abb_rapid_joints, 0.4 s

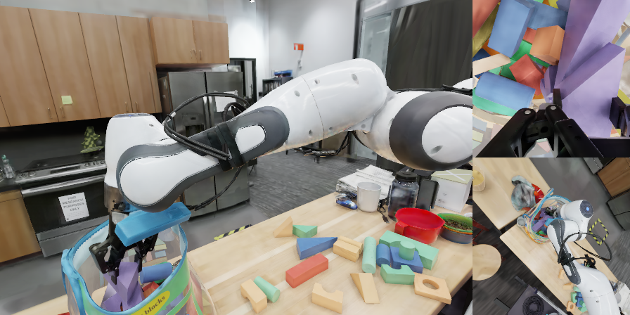R joints 45 47 4 -62 1 121 30, 544 610 222, 8 20 -98, -29 94 17, 48. Camera 59 635 585, 79 -55 -28, -59 -81 -7
MoveAbsJ [45.0,46.9,3.7,-62.0,1.5,121.2,29.9], vmax, fine, tool0;
g_MoveTo 48.2;

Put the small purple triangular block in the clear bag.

MoveAbsJ [45.1,46.4,3.5,-62.8,1.6,121.1,29.8], vmax, fine, tool0;
g_MoveTo 14.0;
